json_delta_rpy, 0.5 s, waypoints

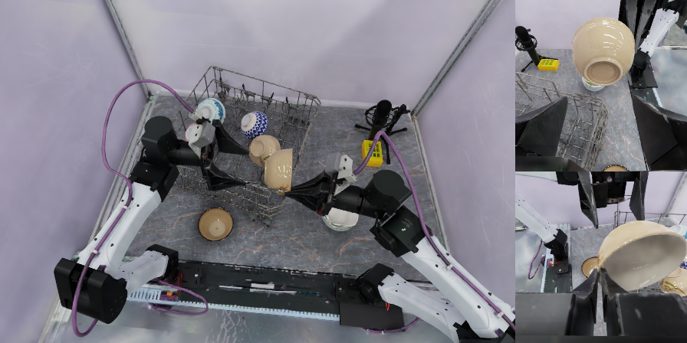R 145 -28 345, 18 98 -1, 98 -18 -1, 5. L 205 89 343, 2 -100 -1, -100 -2 2, 85. Camera -161 27 940, 51 4 -86, 9 -100 1

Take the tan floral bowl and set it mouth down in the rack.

{"right": {"position": {"x": 0.3, "y": -0.2, "z": 0.0}, "grip": 0.00}, "left": {"position": {"x": -6.3, "y": -44.7, "z": -0.3}, "rotation": {"roll": -2.1, "pitch": -0.2, "yaw": -0.9}, "grip": 1.00}}
